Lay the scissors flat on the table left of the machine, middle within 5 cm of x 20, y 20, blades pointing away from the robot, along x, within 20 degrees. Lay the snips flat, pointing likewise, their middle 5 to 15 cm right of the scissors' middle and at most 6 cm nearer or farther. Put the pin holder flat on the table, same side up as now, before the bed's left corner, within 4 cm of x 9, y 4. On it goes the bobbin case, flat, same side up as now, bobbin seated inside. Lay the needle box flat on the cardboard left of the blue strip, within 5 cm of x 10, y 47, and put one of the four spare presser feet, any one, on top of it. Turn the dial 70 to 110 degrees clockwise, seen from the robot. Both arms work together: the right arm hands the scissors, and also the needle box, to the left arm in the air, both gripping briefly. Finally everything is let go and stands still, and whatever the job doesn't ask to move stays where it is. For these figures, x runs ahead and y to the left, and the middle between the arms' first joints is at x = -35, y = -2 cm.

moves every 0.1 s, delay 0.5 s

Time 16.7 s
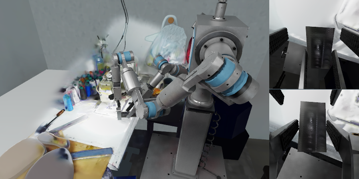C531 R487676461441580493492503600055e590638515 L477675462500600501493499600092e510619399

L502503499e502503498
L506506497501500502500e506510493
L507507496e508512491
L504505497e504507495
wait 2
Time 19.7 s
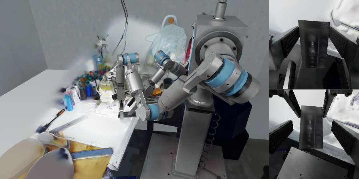C531 R489669463441580493492502600078e586637518 L479677461498600502492498600056e512621398

hold
L497501496500498500490e500501498
L489503485500494499490e499503492
L478506470500489498490e497505485
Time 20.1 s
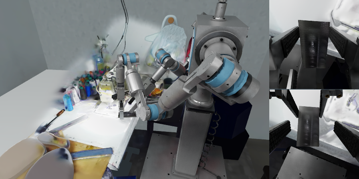C531 R489668464440580493492502600082e585638520 L479677461498600502492498600056e512622398

L470508454500485498490e497507478
L464510439499480497490e497508472
L462510428499477497490e496507469
L461508417500475498490e498508465
L464506410499473499490e500507464
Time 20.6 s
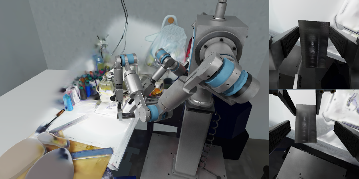C531 R489668464440580493492502600082e585638520 L474679455499600502484498599056e512623394

L469504405499472500490e500506464
L476501405499474500490e501505465
L483498410499475500490e502503468
L489496420499478501490e502502472
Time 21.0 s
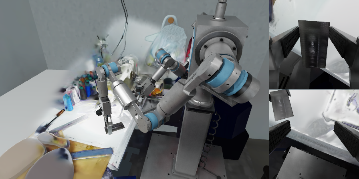C531 R489668464441580493492502600082e585638520 L459682430502600502457500590056e510625384

L495496434499482502490e503502477
L498496449499486501490e503501483
L499497470499492501490e501500490
L499499490e500500496
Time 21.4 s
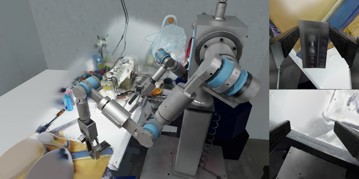C531 R489668464441580493492502600082e585638520 L446683386502600501422501563056e511628368

L500500498
hold
hold
hold
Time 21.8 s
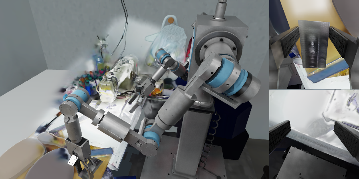C531 R489668464441580493492502600082e584638520 L444682365500600500411500546056e511628360

L500505500
L500509500
L500510500501500499490
L501511500
L500511500
L500511500
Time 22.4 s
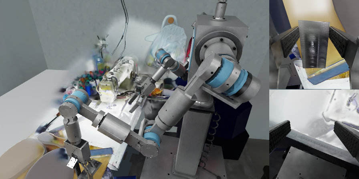C531 R489668464441580493492502600082e584638520 L444682363500600500411500545056e512629359

L500506500500500500517
L500502500500500500517
L500500500500500500515
L500500500500500500505
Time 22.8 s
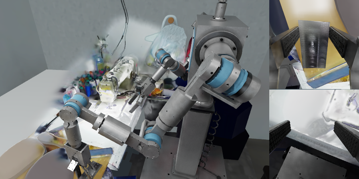C531 R489668464441580493492502600082e584638520 L444686363500600501411500545056e513629359

hold
hold
hold
L500491500
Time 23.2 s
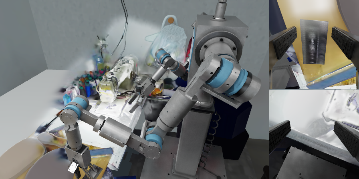C531 R489668464441580493492502600082e584638520 L444688363500600501411500545068e514630359

L500483501
L504475514500500500495
L508471526500500500495
L509470533500501500488
L509469535500501500492
L505482520500500500495
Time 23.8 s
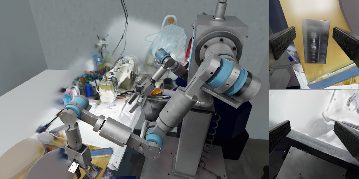C531 R489668464441580493492502600082e584638520 L444686363501600500411501545070e513629360

L501495506
hold
hold
hold
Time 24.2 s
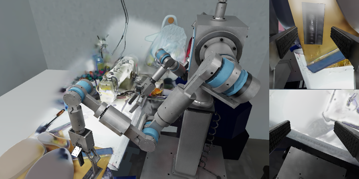C531 R489668464441580493492502600082e584638520 L448674373501600500411501545061e510628365

R500501500499499499500e502501500
R500503498496498498500e508503499
R500504497493497498500e515505499
R499506499490495498500e523508499
R497506505488495499500e529509499
R493506516486497500500e534508498
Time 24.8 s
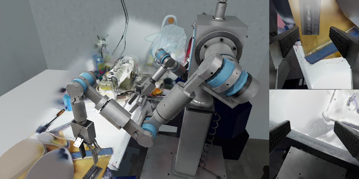C531 R489668464441580493491502600082e586638520 L448671378500600501411500545058e509626369

R490507530487500503500e538507498
R489509547489503505500e541506499
R491512564493506506500e541504500
R494515579497509508500e542502501
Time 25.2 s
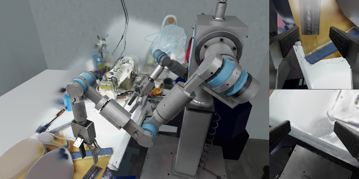C531 R489670464443580481485513598082e592640519 L448671378500600501411500545058e509626369

R501517587501509508500e541500501
R509518594503511507500e538498502
R514516590505511506500e534497502
R517513577507509504500e526497502
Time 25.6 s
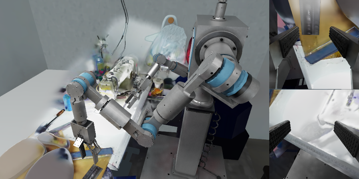C531 R484672479439572468484528595082e607643519 L448671378500600501411500545058e509626369

R516509560507507502500e519497502
R511505536504504501500e511498501
R505502515e505499501
R501501504
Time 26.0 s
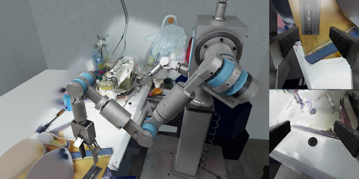C531 R486680520426564481495523597082e624643519 L448671378500600501411500545058e509626369

hold
hold
hold
hold
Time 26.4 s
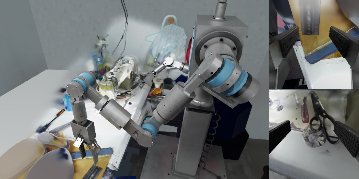C531 R490682537424564490502517599082e631642520 L448671378500600501411500545058e509626369

R498505499
R495510497
R496512498
R498512499e505502511
R502509499e510501509
R506507498501501501500
R510504496
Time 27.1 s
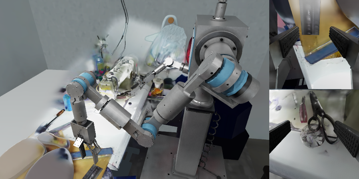C531 R490684537423564491502517599082e631642520 L448671378500600501411500545058e509626369

R513503495499503499500
R514502494499504499500
R514502494500503500500e518494496
R514503494500503499500e518495500
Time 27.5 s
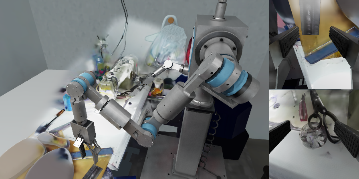C531 R488686537422562491502516599083e633642522 L448671378500600501411500545058e509626369

R514503495499503499500
R509502497
R503495500
R498487501500500498500
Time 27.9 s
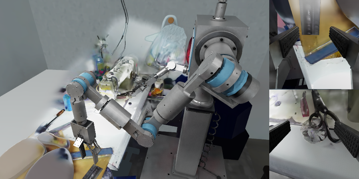C531 R493686535421562495505516599083e638639518 L448671378500600501411500545058e509626369

R492481513502500491500
R486476527504501485500e427518511
R490483519502501491500e452512514
R494492506
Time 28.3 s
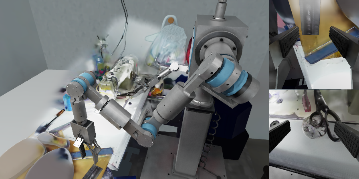C531 R497686533422562496508516598083e640639517 L448671378500600501411500545058e509626369

hold
hold
hold
R496504501
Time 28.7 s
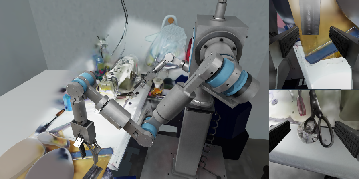C531 R494679540432573499511512599083e627642518 L448671378500600501411500545058e509626369

R492508503501501499500
R491509503
R491509502e496505516
R495510501e501505519
R498512503
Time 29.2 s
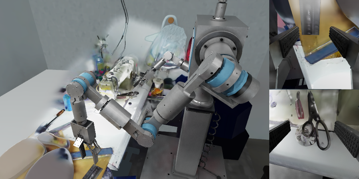C531 R494680539432573498511512599083e624642519 L448671378500600501411500545058e509626369

R499513501
R500513500
R500507500500500500460
R500502500500500500460
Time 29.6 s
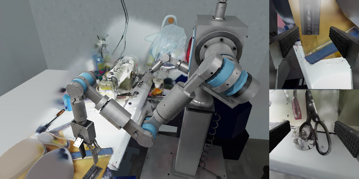C531 R491684540433574500512512599083e622643522 L448671378500600501411500545058e509626369

R500500500500500500460
R500500500500500500460
R500500500500500500460
R500500500500500500460
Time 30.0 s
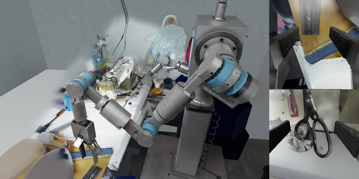C531 R490689541433574500512512599072e624644524 L448671378500600501411500545058e509626369

R500495500
R500491500
R508486498e504501506
R517483495e512500505
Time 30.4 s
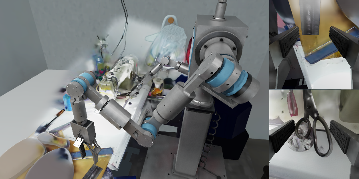C531 R490689541433574500512512599068e624644524 L448671378500600501411500545058e509626369

R524482494
R527480493
R528480492
R528480492
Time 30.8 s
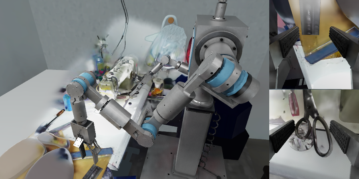C531 R491687540433574500512512599068e624644524 L448671378500600501411500545058e509626369

R517488495
R505498498
hold
hold
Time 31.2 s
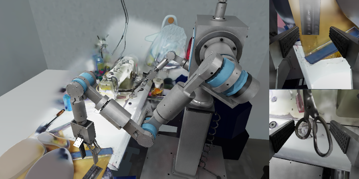C531 R502677538433574500512511599068e631643524 L448671378500600501411500545058e509626369

hold
R494503481499497499490e493500495
R481511433496487498490e481500483
R471513380495476498490e469498472
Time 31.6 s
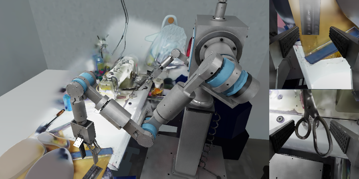C531 R507675536433574500512511599068e635642522 L448671378500600501411500545058e509626369

R474505354497471499490e464495468
R485497365500472501490e467493471
R493493409502480502490e477494481
R497495464501492501490e489497492
R499499493
hold
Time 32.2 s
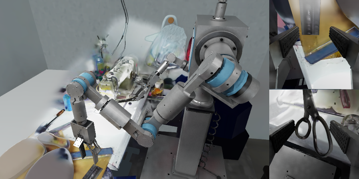C531 R498679492439576476482517597068e626641514 L448671378500600501411500545058e509626369

hold
hold
L500500505500501500500e500500501
L500501520501504500500e500499506
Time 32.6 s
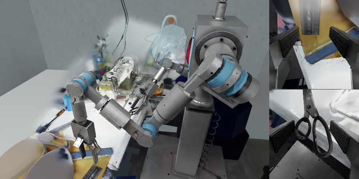C531 R496677469443575466465515593068e619639508 L448671378500600501411500545058e509626369

L502502539501507500500e499499512
L505503557501510499500e498498517
L510503571501513499500e498496522
L517502580501515500500e499496526
L524501585500516500500e500494529
L533500588500516500500e500492532
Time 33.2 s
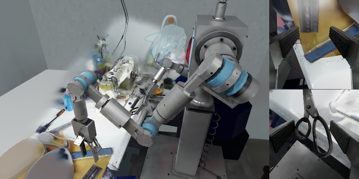C531 R496677469443575467465515593068e619639508 L448671385500600501413500549058e509626372

L539498585501516500500e502492532
L543498577500516500500e503491531
L544497566499514501500e503491528
L542496556500512502500e504492525
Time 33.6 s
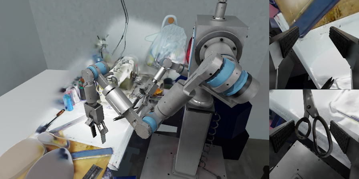C531 R496677469443575467465515593068e619639508 L455673414502600501423501564058e509625380

L536497542500510502500e504493520
L528498530499507501500e503494516
L516499517499504500500e502496510
L506500507e501499503
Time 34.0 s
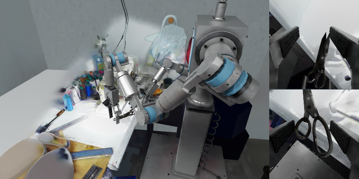C531 R496677469443575467465515593068e619639508 L474672451502600500441501581058e509621394

hold
hold
hold
hold
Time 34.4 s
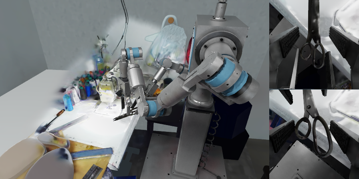C531 R496677469443575467465515593068e619639508 L486671464500600500450500586058e511618401

L502508500e503505497
L506523498e507511493
L507527497e508512492
L504514498e504506496
L502503499
hold
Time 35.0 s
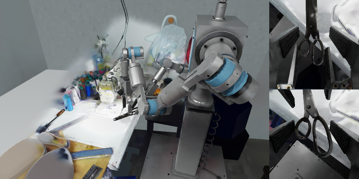C531 R496677469443575467465515593068e619639508 L487671466500600500451500587058e511618402

hold
hold
L500500500500500500460
L500500500499500500460
